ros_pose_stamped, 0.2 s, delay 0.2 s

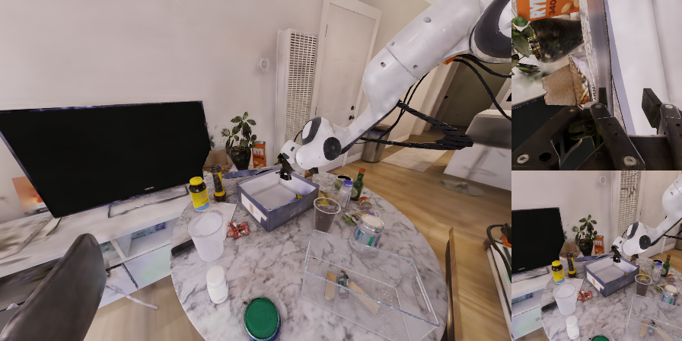R 779 -38 181, 80 -25 -54, -46 33 -83, 39. Camera 331 530 527, 65 -61 -44, -69 -72 -3
pose: {position: {x: 0.7789, y: -0.0382, z: 0.1805}, orientation: {x: -0.457, y: 0.750, z: -0.359, w: 0.317}}
gripper: {position: 0.0391}

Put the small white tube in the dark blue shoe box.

pose: {position: {x: 0.7368, y: -0.1020, z: 0.1771}, orientation: {x: -0.302, y: 0.855, z: -0.357, w: 0.225}}
gripper: {position: 0.0433}
